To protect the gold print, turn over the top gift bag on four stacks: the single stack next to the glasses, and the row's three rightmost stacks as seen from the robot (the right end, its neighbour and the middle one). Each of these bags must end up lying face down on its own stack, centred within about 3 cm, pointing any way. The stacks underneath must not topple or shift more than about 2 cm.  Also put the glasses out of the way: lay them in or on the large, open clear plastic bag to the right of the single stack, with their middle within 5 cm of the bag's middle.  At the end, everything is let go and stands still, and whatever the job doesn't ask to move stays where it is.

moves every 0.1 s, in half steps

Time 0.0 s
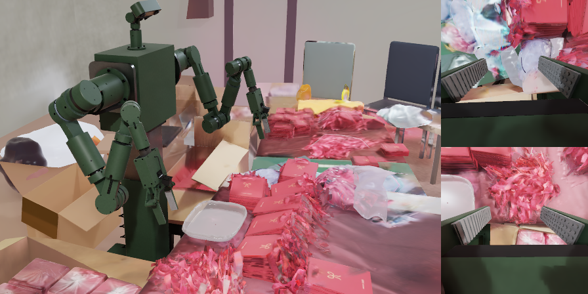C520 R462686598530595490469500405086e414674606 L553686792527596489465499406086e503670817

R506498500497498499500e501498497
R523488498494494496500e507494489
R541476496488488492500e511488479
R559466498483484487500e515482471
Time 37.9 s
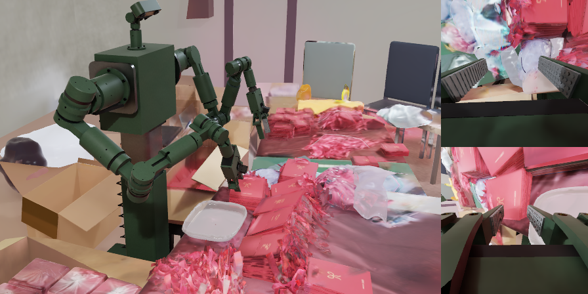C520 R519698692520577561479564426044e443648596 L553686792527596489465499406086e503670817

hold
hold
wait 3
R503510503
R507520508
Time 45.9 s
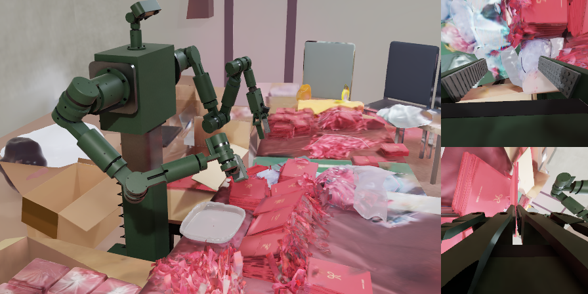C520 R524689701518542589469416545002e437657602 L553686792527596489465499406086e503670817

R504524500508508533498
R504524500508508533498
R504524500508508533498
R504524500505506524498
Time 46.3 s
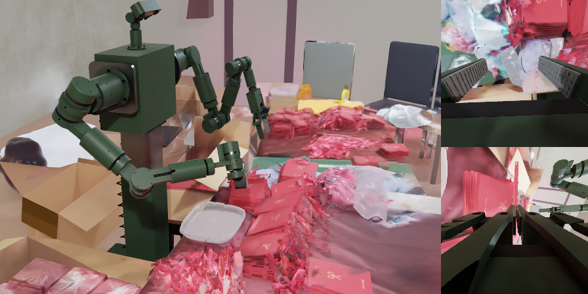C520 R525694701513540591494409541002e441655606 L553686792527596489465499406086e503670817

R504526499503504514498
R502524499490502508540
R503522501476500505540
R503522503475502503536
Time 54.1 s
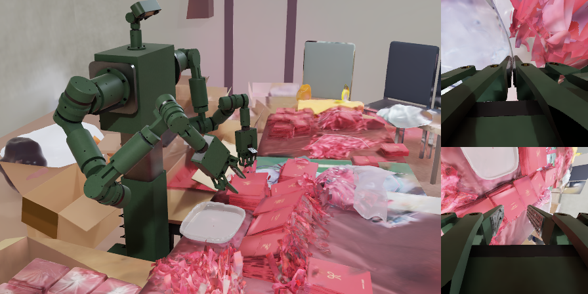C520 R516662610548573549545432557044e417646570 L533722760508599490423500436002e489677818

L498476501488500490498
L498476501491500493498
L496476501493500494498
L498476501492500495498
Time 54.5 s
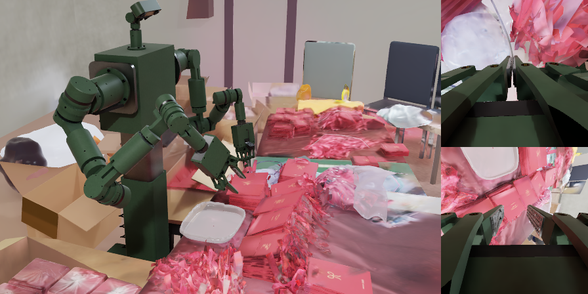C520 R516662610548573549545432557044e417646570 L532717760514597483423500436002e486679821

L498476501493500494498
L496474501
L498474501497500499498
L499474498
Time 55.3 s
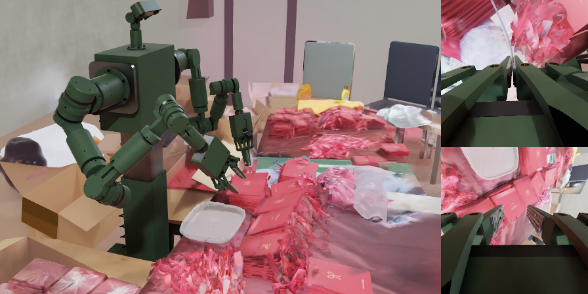C520 R516662610548573549545432557044e417646570 L531705761517597480423500436002e489677817

L499474498
L499474498e505496473
L501472497e504496471
L499472498
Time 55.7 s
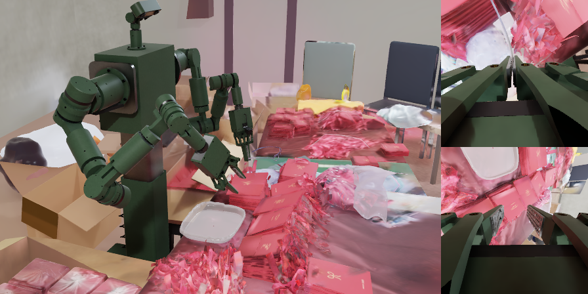C520 R516662610548573549545432557044e417646570 L531700761517596479423500436002e491676812

L500474500
L499474498497500499498
L499474498
L500474500
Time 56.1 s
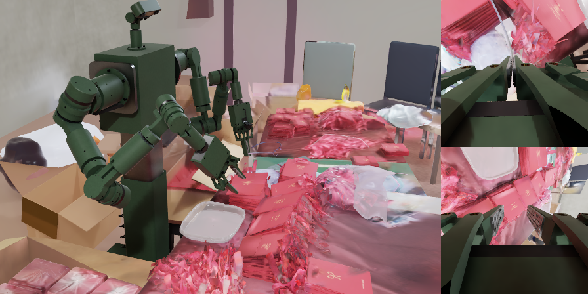C520 R516662610548573549545432557044e417646570 L531694761517596479423500436002e494674808

L500472500
L499472498499500498498
L499474498
L499474498
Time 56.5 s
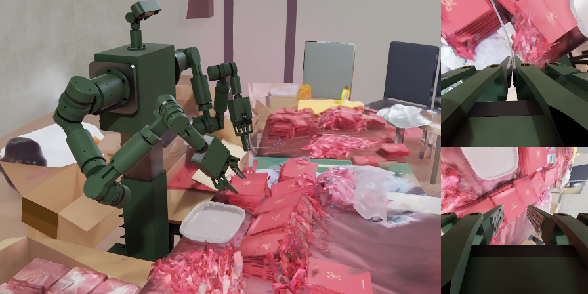C520 R516662610548573549545432557044e417646570 L531688761518596479423500437002e497672804

L499474498
L500484500
L502496499
hold
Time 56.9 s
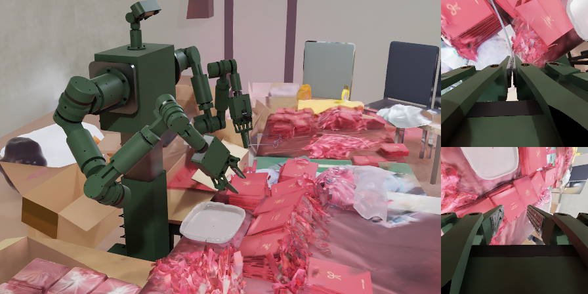C520 R516662610548573549545432557044e417646570 L531685761518596478423500436002e498670801

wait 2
L498502490499504498498e498502501
L494506466502516499498e498498490
L486512439504532500498e500494477
L478518410504544500498e498490467
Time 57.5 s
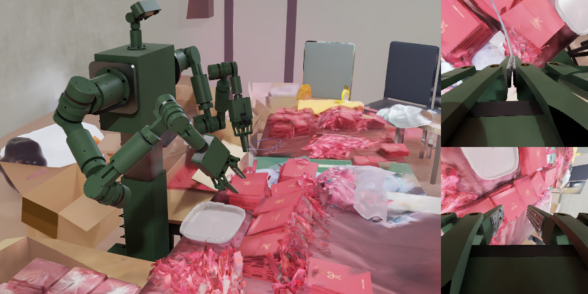C520 R516662610548573549545432557044e417646570 L528687750514596477412501452002e498669797

L466524391507552502498e499486456
L455526378507560502498e498480448
L444530371507566502498e496478444
L433536371505568502498e494474443
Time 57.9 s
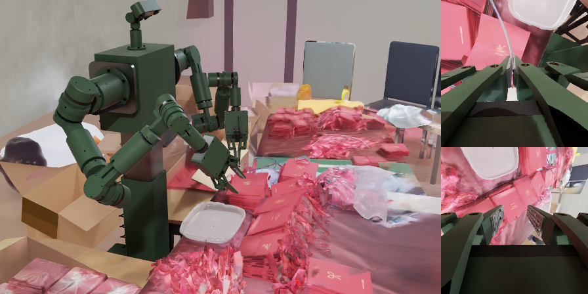C520 R516662610548573549545432557044e417646570 L517694722502598478400502500002e497665786

L425538378504568500498e493472445
L421538390504566500498e493470445
L422538403503562501498e491470448
L428536420502554499498e492470454
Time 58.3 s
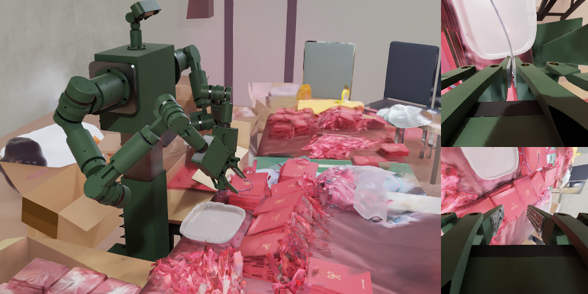C520 R516662610548573549545432557044e417646570 L502702701492598481410501544002e495660776

L439532437502546499498e491472459
L450526452503538501498e491476465
L462520467502526499498e495480474
L480510482500514500498e497490486
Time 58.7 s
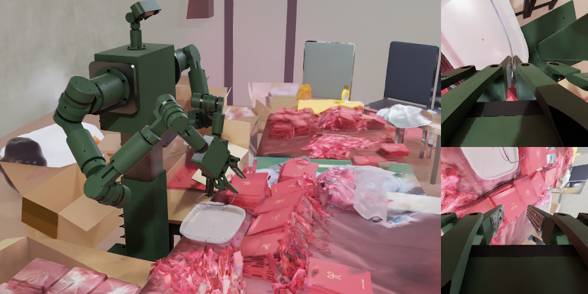C520 R516662610548573549545432557044e417646570 L490708689487598486427500569002e494654768

L494502496e498496494
hold
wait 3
L500510500
L499520498
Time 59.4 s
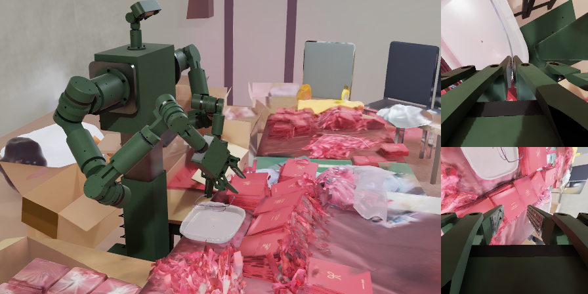C520 R516662610548573549545432557044e417646570 L490710689486598486428500570002e493655768

L500524500
L500522500
L500522500e483510500
L502522499e478512499
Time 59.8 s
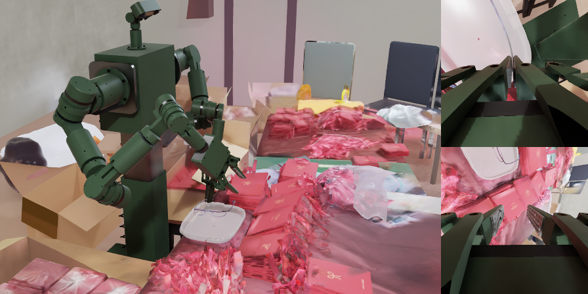C520 R516662610548573549545432557044e417646570 L490715688487598486428500570002e492657769

L498522501
L498522501
L500522500
L501522502
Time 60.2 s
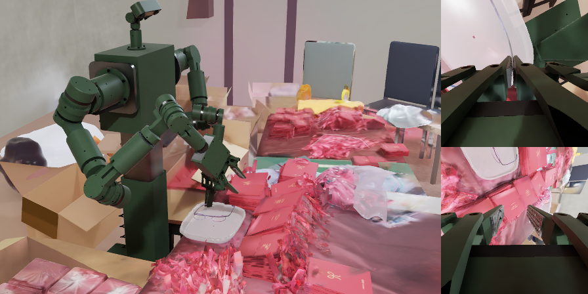C520 R516662610548573549545432557044e417646570 L490720688486598486428500570002e490658770

L501522502e483510500
L500522500e478510499
L496518500
L498514501
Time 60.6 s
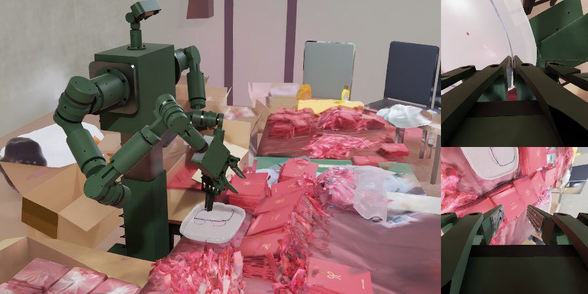C520 R516662610548573549545432557044e417646570 L490724688486598486428500570002e487660770

L501508502502500499514
L501504502501500497513
L499500498499500498511
hold
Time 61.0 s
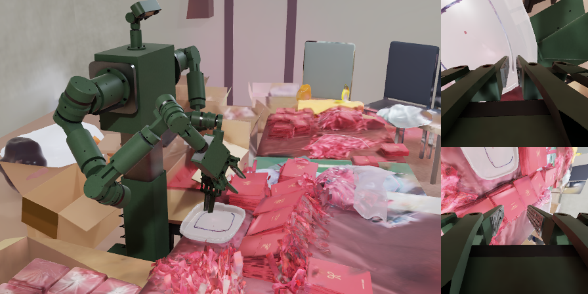C520 R516662610548573549545432557044e417646570 L490725689487598487428500570013e487660770

L503488501e487500494
L503478503e489498493
L501476502
L503474503
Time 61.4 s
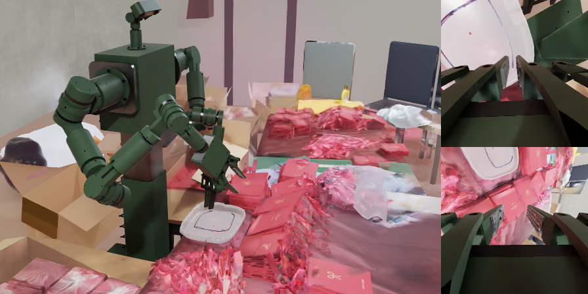C520 R516662610548573549545432557044e417646570 L490720689487598487428500570013e486660769

L503474503
L505474502
L504474500
L503474501
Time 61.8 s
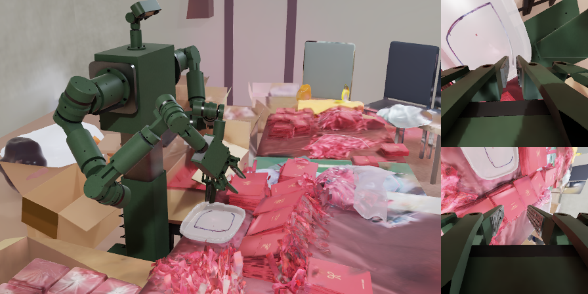C520 R516662610548573549545432557044e417646570 L491715690487598487428500570013e487658768

L503474503
L503474503
L503474501
L504476500
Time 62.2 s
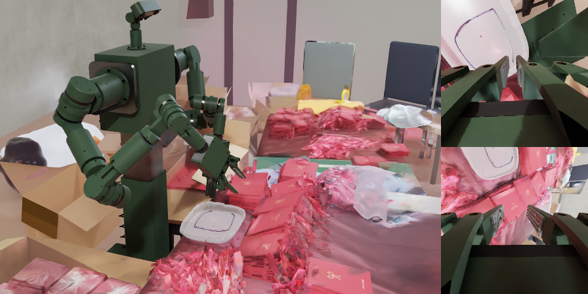C520 R516662610548573549545432557044e417646570 L492709691487598487428500570013e488657767

L505476502
L503474503e519488499
L502484499e517492500
L504496500
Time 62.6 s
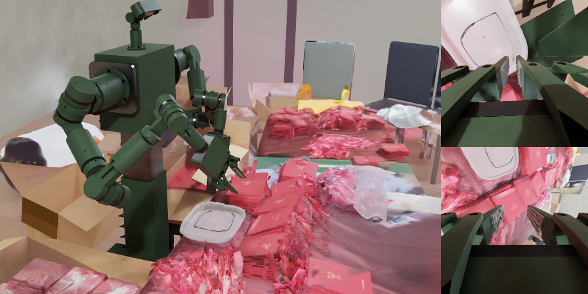C520 R516662610548573549545432557044e417646570 L492705691487598487428500570013e490655767

hold
hold
hold
hold
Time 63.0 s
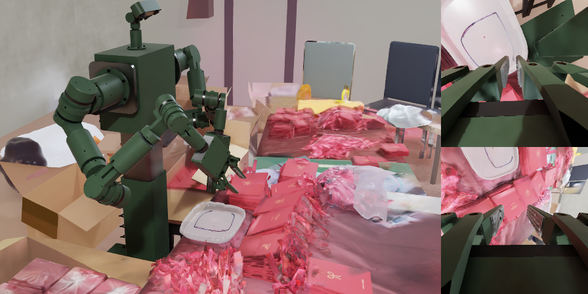C520 R516662610548573549545432557044e417646570 L492705691487598487428500570013e490655767

hold
hold
hold
hold
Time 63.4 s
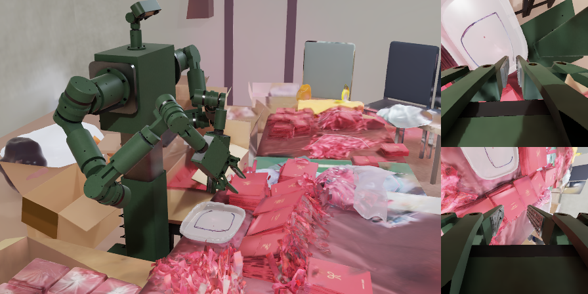C520 R516662610548573549545432557044e417646570 L492705691487598487428500570013e490655767

hold
hold
hold
hold
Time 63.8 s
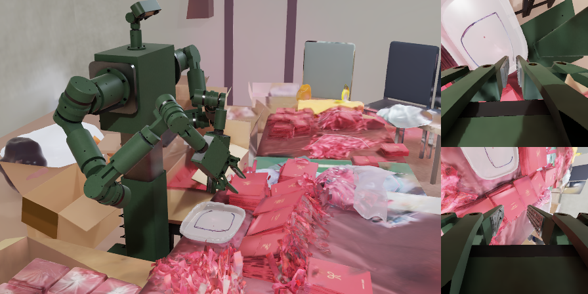C520 R516662610548573549545432557044e417646570 L492705691487598487428500570013e490655767

done
